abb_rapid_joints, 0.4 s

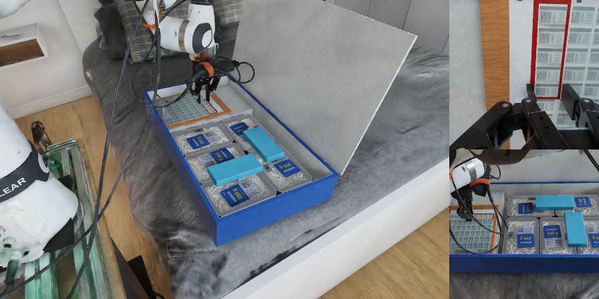R joints 35 73 12 -70 -9 140 -48, 482 507 100, -12 5 -99, -99 -7 11, 36. Camera 216 -453 682, 24 72 -65, 91 -40 -11
MoveAbsJ [35.1,72.6,11.7,-70.5,-8.6,139.7,-47.7], vmax, fine, tool0;
g_MoveTo 35.5;

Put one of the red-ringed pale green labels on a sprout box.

MoveAbsJ [35.2,72.7,11.6,-70.1,-8.6,139.1,-47.6], vmax, fine, tool0;
g_MoveTo 11.8;
